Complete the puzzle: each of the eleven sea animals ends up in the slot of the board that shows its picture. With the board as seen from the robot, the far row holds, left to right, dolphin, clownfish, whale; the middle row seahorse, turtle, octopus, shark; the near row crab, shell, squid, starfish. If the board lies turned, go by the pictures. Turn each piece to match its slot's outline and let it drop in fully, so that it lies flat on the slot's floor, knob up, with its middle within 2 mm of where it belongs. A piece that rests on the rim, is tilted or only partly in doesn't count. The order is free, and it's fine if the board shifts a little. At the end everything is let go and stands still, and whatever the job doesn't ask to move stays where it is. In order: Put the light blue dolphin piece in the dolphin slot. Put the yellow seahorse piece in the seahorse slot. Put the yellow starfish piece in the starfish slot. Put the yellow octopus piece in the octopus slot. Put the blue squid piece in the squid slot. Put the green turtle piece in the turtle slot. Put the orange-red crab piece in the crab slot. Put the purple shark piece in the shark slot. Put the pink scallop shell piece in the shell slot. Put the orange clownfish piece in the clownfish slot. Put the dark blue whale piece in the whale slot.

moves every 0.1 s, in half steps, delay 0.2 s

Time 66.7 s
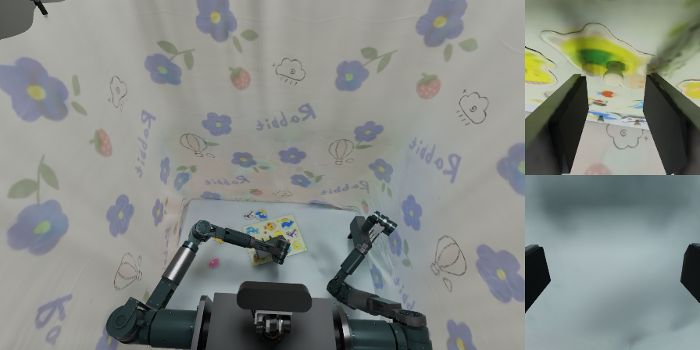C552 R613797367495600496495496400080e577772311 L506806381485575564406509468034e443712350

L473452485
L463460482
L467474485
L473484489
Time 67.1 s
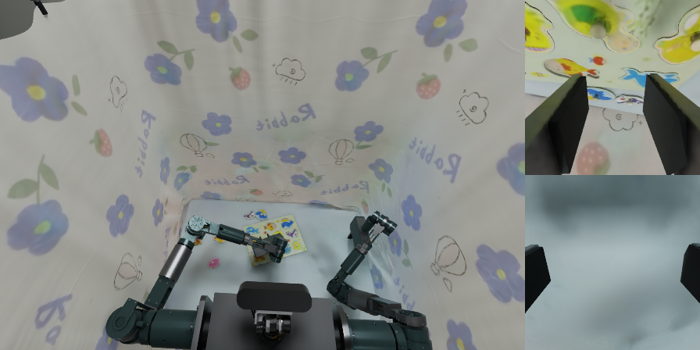C552 R613797367495600496495496400080e577772311 L502797379485575564406509468034e438709352

L486494493
Le494510500
Le498512500
hold
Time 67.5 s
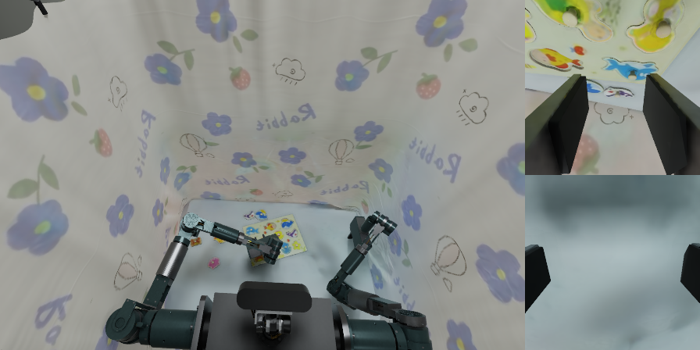C552 R613797367495600496495496400080e577772311 L497794377485575564406509468034e434707354

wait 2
L500502500e502500500
L496506494498500502500e502496500
L489508488494500506500e504492500
L483514485490500508500e506486500
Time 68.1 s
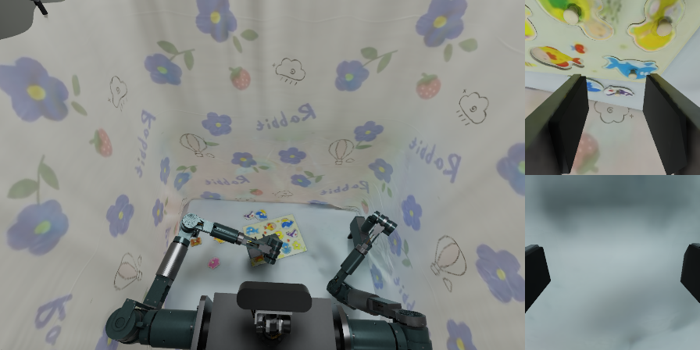C552 R613797367495600496495496400080e577772311 L497794377485576564406509467034e433707354

L479516481488502509500e506478500
L471518477486500511500e508474498
L465520476487498515500e510472498
L461520470485498515500e512468495
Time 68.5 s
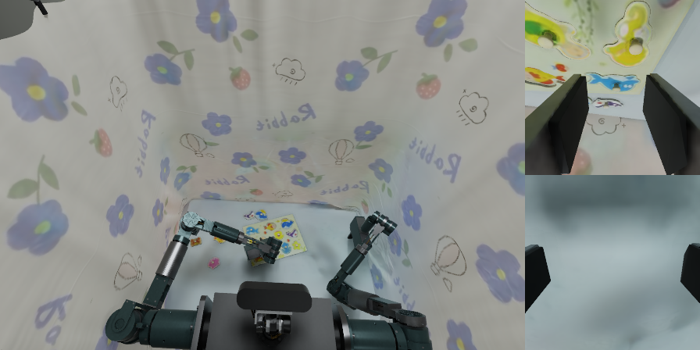C552 R613797367495600496495496400080e577772311 L492798372479580556406499467034e434703354

L454518466481496515500e510464496
L448516466479494517500e510460494
L446514464481492515500e514460493
L444510462481488515500e514458491
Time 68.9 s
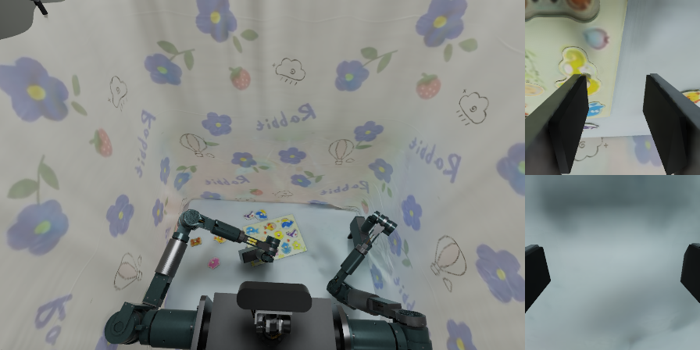C552 R613797367495600496495496400080e577772311 L482802364468585543408483466034e437696353

L442506465479484515500e514456489
L444502464479482513500e513452487
L448498464480478511500e513452485
L455494468484474507500e513454483
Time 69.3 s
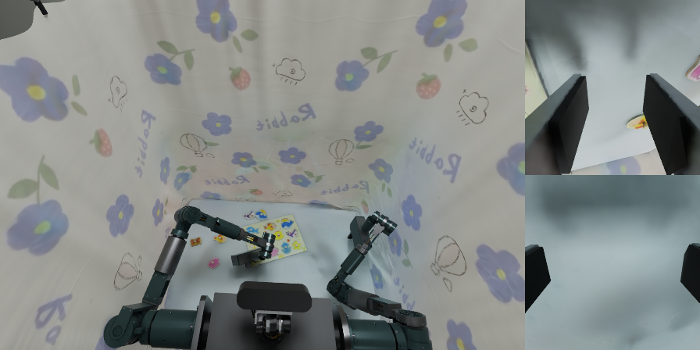C552 R613797367495600496495496400080e577772311 L472804356457586526413469461034e439688351

L461492470486472505500e513452483
L467490475486470503500e515454479
L477486483490468500500e513454479
L488484491494464498500e513456477
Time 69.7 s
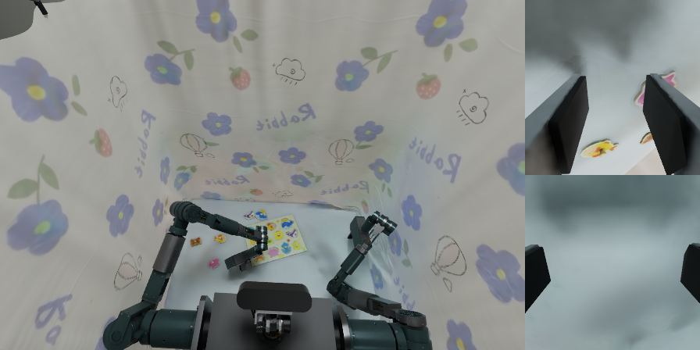C552 R613797367495600496495496400080e577772311 L463804347450587505424459449034e442678347

L496486498496462494500e513456477
L502484510500462492500e513456475
L509482522504462490500e511458473
L515482531507464488500e511462475
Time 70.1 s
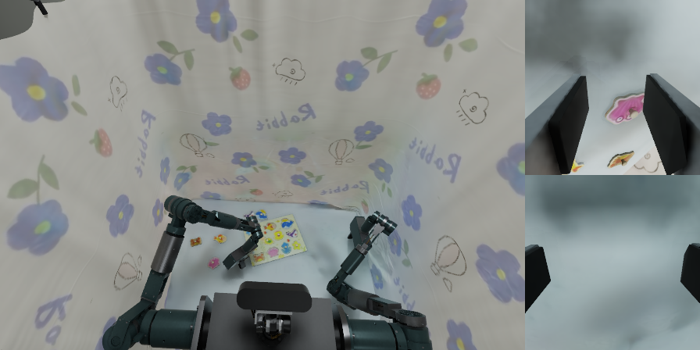C552 R613797367495600496495496400080e577772311 L462801345455588486439458433034e445668342

L522480541509464486500e509464474
L522478551511464485500e509466474
L523474561515464485500e509468474
L521472565517468485500e507470476
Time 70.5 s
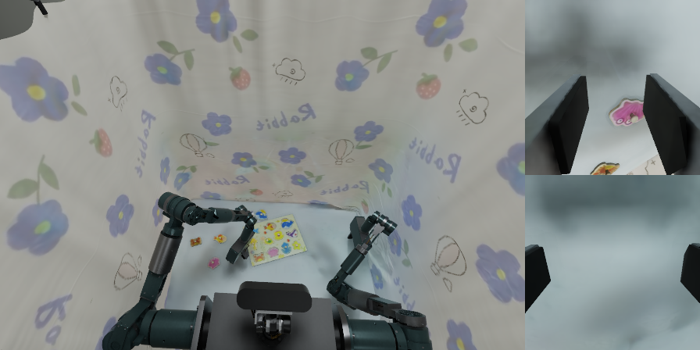C552 R613797367495600496495496400080e577772311 L467796353472594479459469414034e447659336

L519470569517470483500e507472476
L517468573517472485500e507476478
L513466571517476487500e507478480
L511466568517478487500e505480480
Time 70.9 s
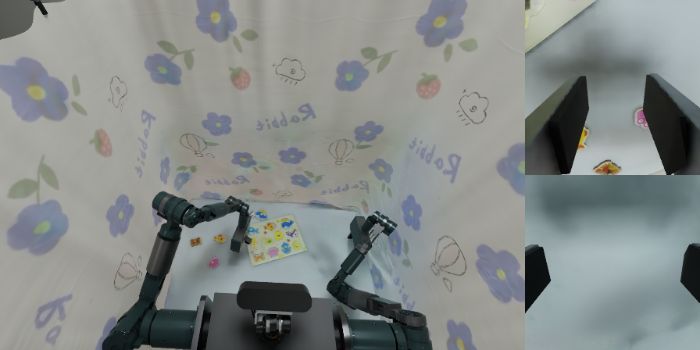C552 R613797367495600496495496400080e577772311 L472791365486598485476482405034e449654332

L507468560516482489500e505484484
L504470552514484491500e503486486
L502476542510488494500e504490490
L501482532508492494500e502494492
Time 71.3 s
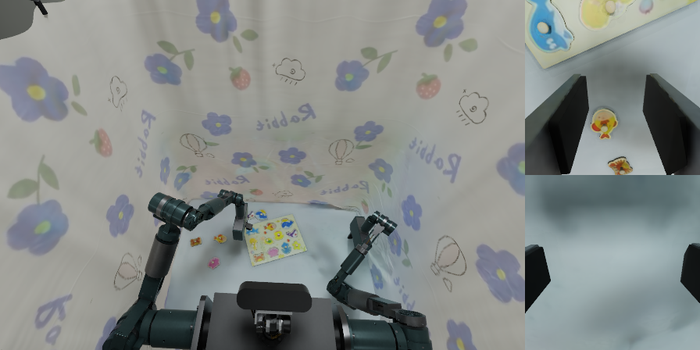C552 R613797367495600496495496400080e577772311 L475784379497600496490495401034e450650328

L501490518506496498500e502496496
L498496506e500498498
hold
hold
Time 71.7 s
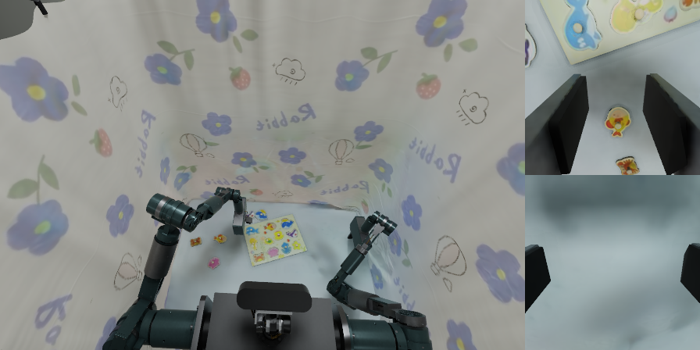C552 R613797367495600496495496400080e577772311 L475781384501600500495501400034e450649327

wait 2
L460514506500498506500e498504506
L362550512503498520500e495514518
L260574505506498536500e493522528
L213572475502498544500e491528532
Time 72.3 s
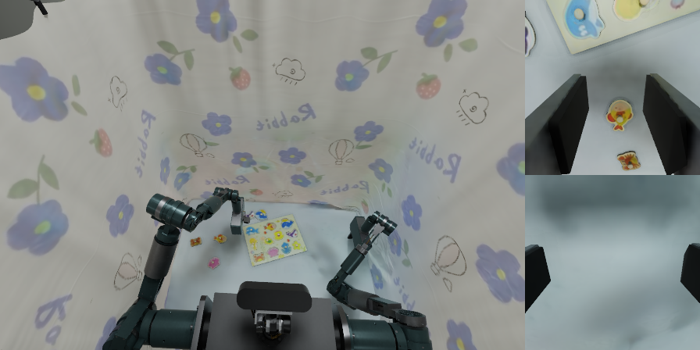C552 R613797367495600496495496400080e577772311 L467783386496600502495502400034e450650328

L240548454498498540500e491526530
L336524455497498524500e493518520
L435508475496498508500e498506508
L488502495
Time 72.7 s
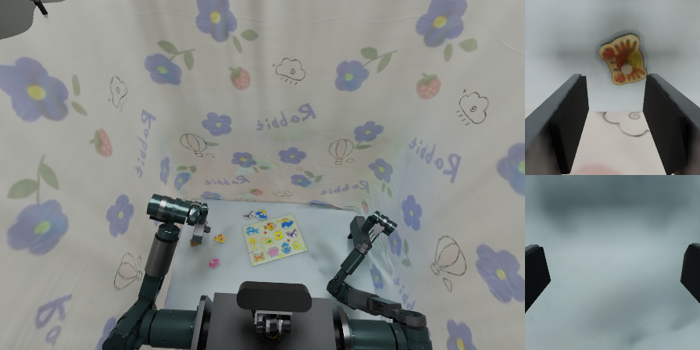C552 R613797367495600496495496400080e577772311 L413796380468595503495501400034e448654333

hold
hold
hold
L502518500
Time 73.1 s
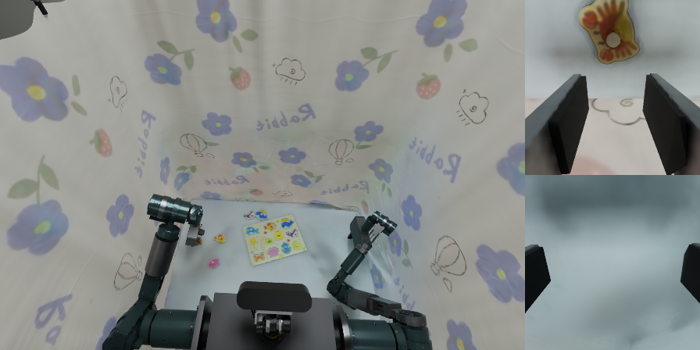C552 R613797367495600496495496400080e577772311 L409797379466594502496501400034e448656335

L502534500
L502548500
L500556500e479534533
L500546498e473526529
L502536498
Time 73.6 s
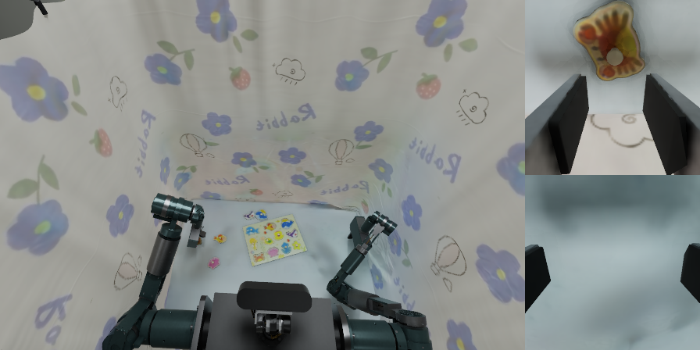C552 R613797367495600496495496400080e577772311 L409804379466594502496501400034e448660338

L502522498
L500512498
L500506500500500500466e486500507
L500502500500500500466e486496505
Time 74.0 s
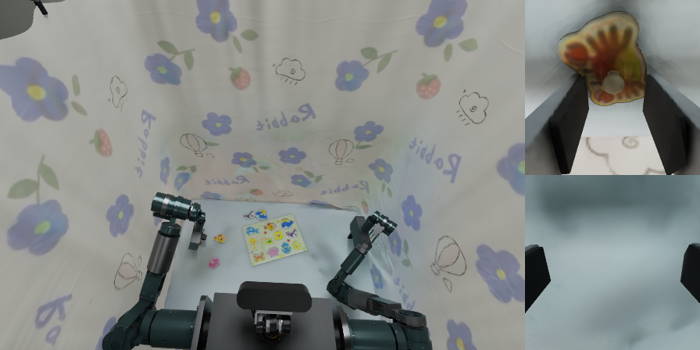C552 R613797367495600496495496400080e577772311 L409811379466594502496500400034e445665342

L500500500500500500488
L500500500500500500490
L500500500500500500490
L500500500500500500490
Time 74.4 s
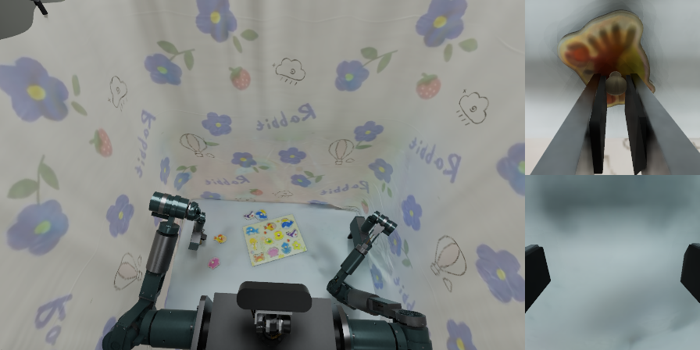C552 R613797367495600496495496400080e577772311 L409811379466594502496500400011e443665343

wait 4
L500484500
L500468500
L510458500
L518454495
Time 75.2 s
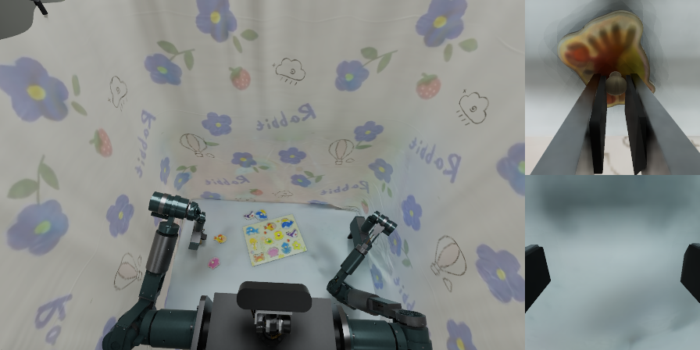C552 R613797367495600496495496400080e577772311 L409809379466594502496500400011e444663342

L552470488500502498490e501468478
L585484480e511480477
L607492475498504496490
L615498471496504496490
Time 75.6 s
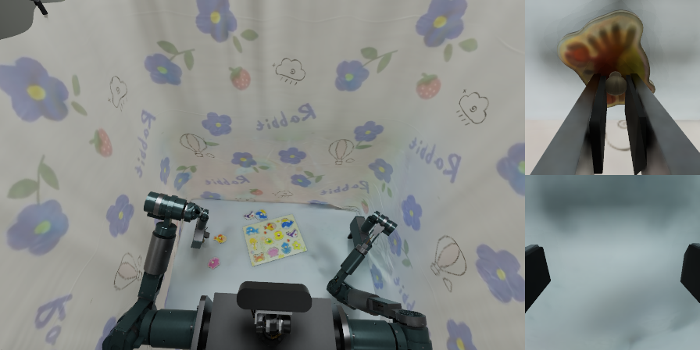C552 R613797367495600496495496400080e577772311 L417802376467594501496500400011e445657337

L617500469498502496490
L617500469498502496490e527502481
L617500469498504496490e510504494
L621500469498504494490
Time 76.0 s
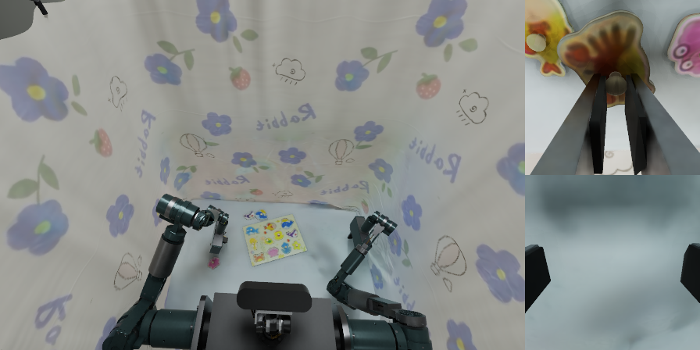C552 R613797367495600496495496400080e577772311 L442801369470595500494498400011e453657331

L619502467496504496490
L619502469496504496490e493526522
L621504467498502494490
L620510463496502494490
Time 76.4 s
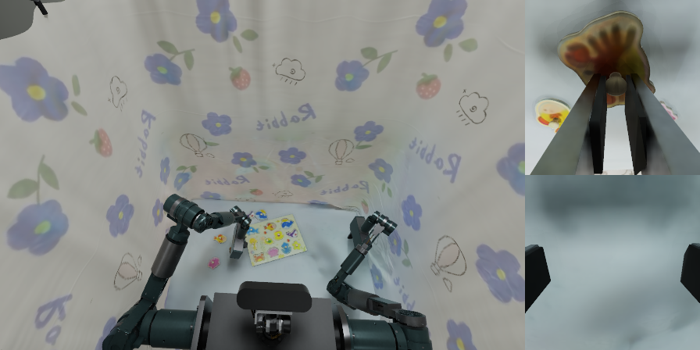C552 R613797367495600496495496400080e577772311 L470801362472596498492496400011e455661332

L611516467496504496490e492568542
L601524469496502496490
L567520477
L532512491
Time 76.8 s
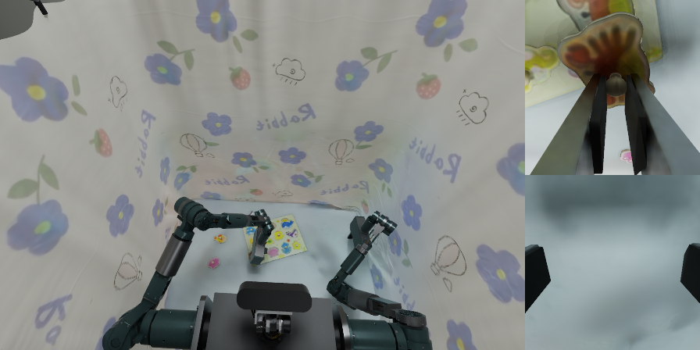C552 R613797367495600496495496400080e577772311 L491803357474597497490494401011e454670338

L510508498
L500506502
L494506504
L492508506e481514517
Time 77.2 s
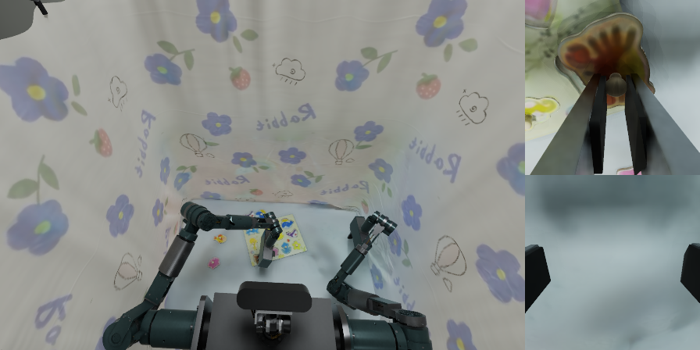C552 R613797367495600496495496400080e577772311 L497806354475597496490493401011e454678341

L492508506e477516519
L496506502
L498504502
L500502500
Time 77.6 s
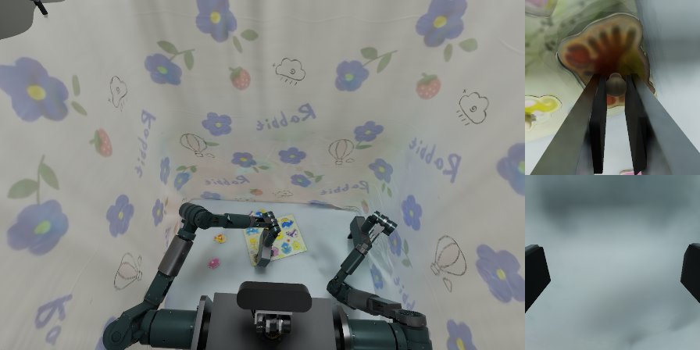C552 R613797367495600496495496400080e577772311 L496807356475597496490493401011e451680343

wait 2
L496504506500502498490
L492510510
L492508506
L492506504
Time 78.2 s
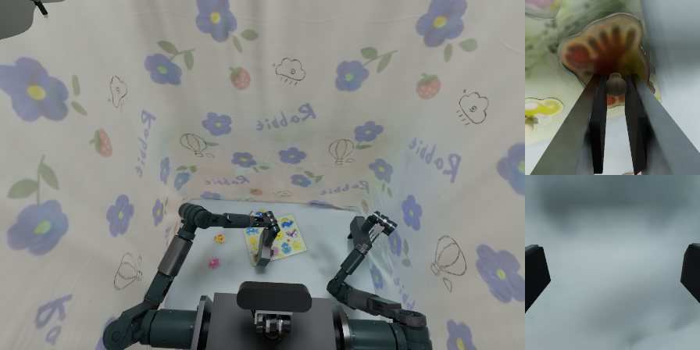C552 R613797367495600496495496400080e577772311 L495808357476597496490494401011e450681344

L494504504e484510511
L496504504e483512513
L498504500
L496502502
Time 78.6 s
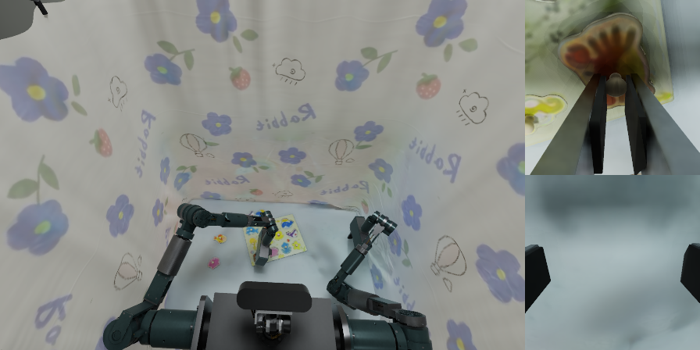C552 R613797367495600496495496400080e577772311 L494809358476597496489494401011e449682345

L496502504
L496500504
hold
Le490504504
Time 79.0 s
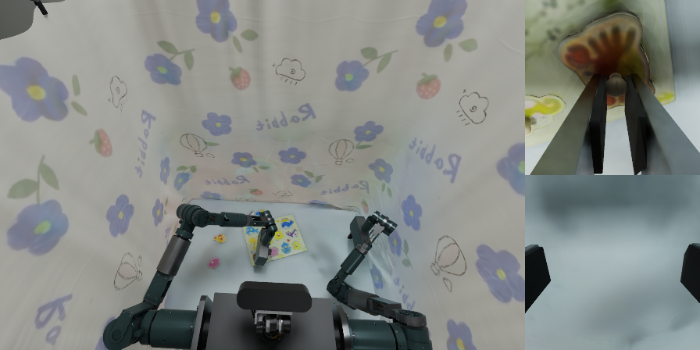C552 R613797367495600496495496400080e577772311 L493810358476597496490493401011e448683346

L500500500500500500523e492504504
L500500498500500498523
L498500500502500500511
hold
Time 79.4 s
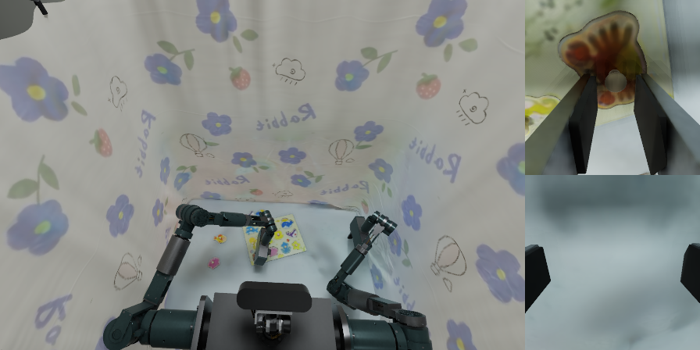C552 R613797367495600496495496400080e577772311 L493810359476597496489493401028e447684347

hold
hold
L500488500
L500474500
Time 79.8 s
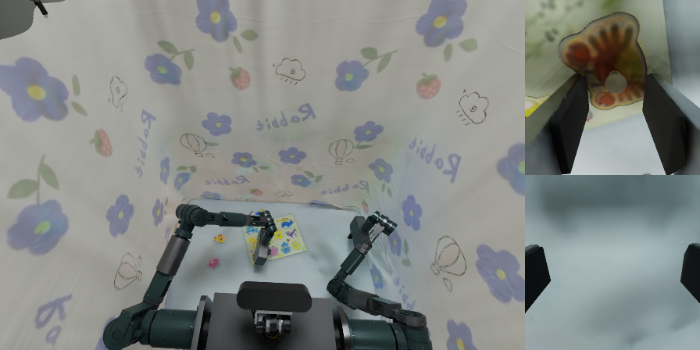C552 R613797367495600496495496400080e577772311 L493810359476597496490494401033e447683347

L501456516
L501446530
L504452554
L505458576
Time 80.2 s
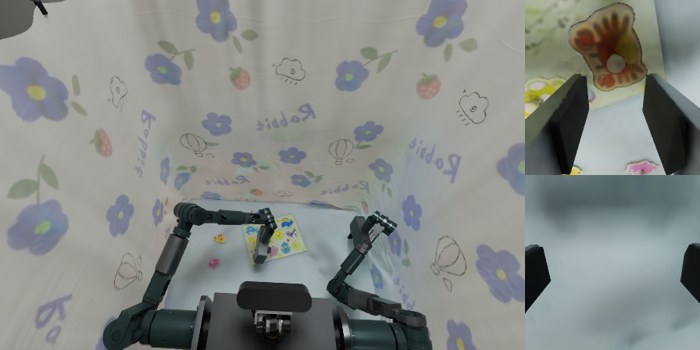C552 R613797367495600496495496400080e577772311 L493804360476597496489493401033e445681347

L503476566
L502490552
L501496528e492522508
L500500504e492514506
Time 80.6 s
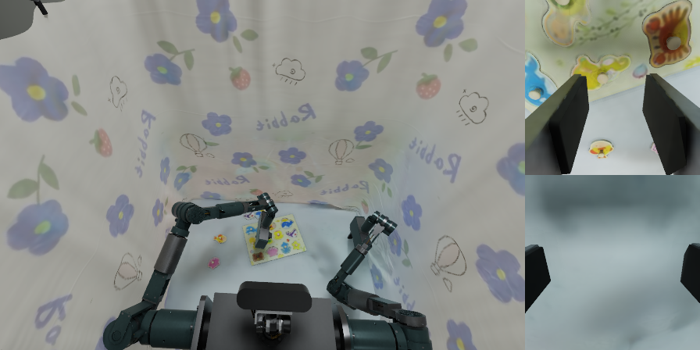C552 R613797367495600496495496400080e577772311 L494795374477597497489494401033e444680347

hold
hold
hold
L498504506500504500500e500500500
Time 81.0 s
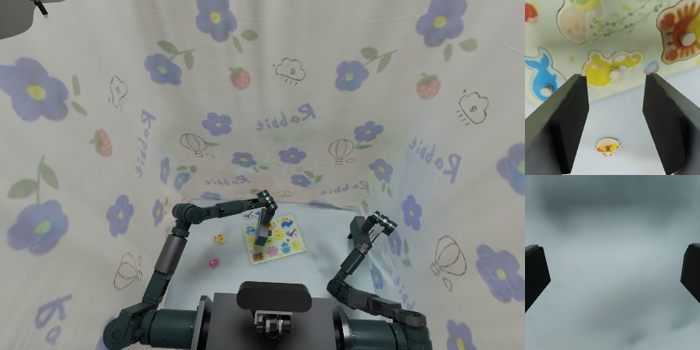C552 R613797367495600496495496400080e577772311 L494795377476597497489494401033e443683348

L497510520506512498500e500496500
L492516538512524497500e500490498
L487518557516536499500e502486496
L483520573520546499500e502482494
L482518581522556501500e502478494
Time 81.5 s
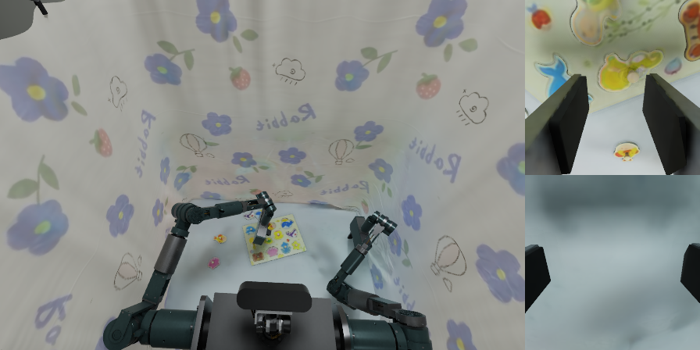C552 R613797367495600496495496400080e577772311 L493798382478597505476500403033e443682348

L482514585524564503500e502478494
L480510585524570507500e502476492
L479502577523570511500e504476492
L479498571521574515500e504474490
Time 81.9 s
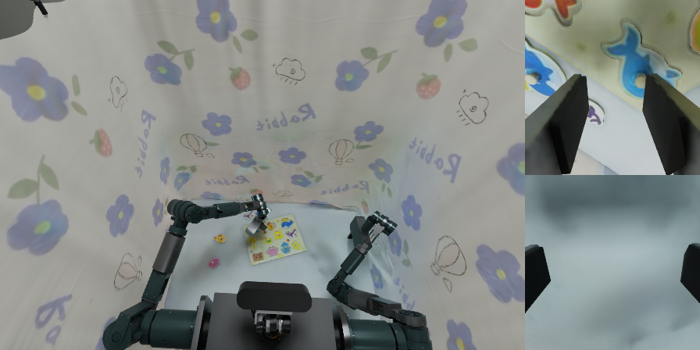C552 R613797367495600496495496400080e577772311 L490802400486594531436515425033e443677347

L483496559519574517500e504476490
L482494547519572517500e502476490
L481492533515564515500e500476490
L483492521513560515500e500478492
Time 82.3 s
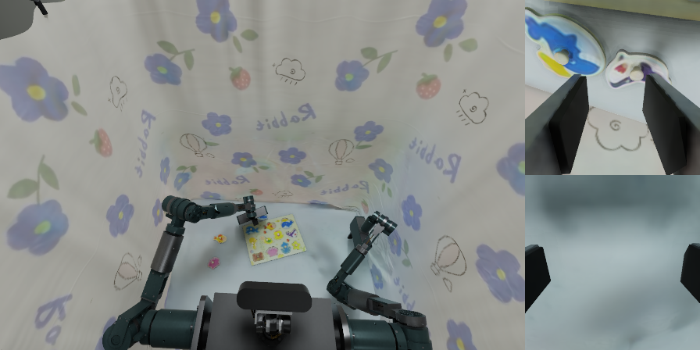C552 R613797367495600496495496400080e577772311 L487802415501587550404515475033e444672345

L487492513511552514500e500482492
L486494505509542514500e502484494
L490494502506530510500e502490494
L494496500502516504500e500494498
